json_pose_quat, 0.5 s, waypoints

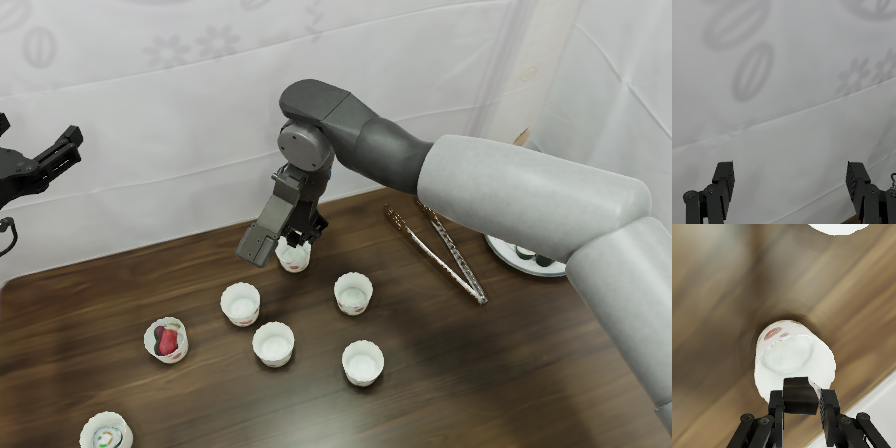R 586 -36 76, 13 12 -98, 73 66 18, 24. L 574 212 416, 82 -56 -14, -56 -83 0, 72. Camera 123 74 801, 52 -20 -83, -36 -93 0
{"right": {"position": [0.586, -0.036, 0.076], "rotation": [0.033, 0.404, 0.911, 0.083], "gripper": 0.024}, "left": {"position": [0.574, 0.212, 0.416], "rotation": [0.194, 0.722, -0.221, 0.627], "gripper": 0.072}}

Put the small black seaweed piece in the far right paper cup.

{"right": {"position": [0.584, -0.033, 0.058], "rotation": [0.035, 0.404, 0.910, 0.081], "gripper": 0.009}, "left": {"position": [0.574, 0.211, 0.416]}}
